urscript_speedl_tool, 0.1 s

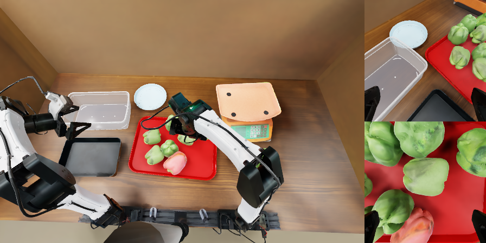R 23 691 321, -3 98 20, 98 7 -17, 95. L -377 573 333, 61 59 53, 67 -3 -75, 96. Camera 845, 0 88 48, 100 0 0

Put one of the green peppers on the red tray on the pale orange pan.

speedl(in_tool([-0.003, -0.047, 0.062, -0.16, -0.07, -0.03]), a=5) # right
rq_move(1) # right
speedl(in_tool([0.000, 0.000, 0.000, 0.00, 0.00, 0.00]), a=5) # left
rq_move(0) # left
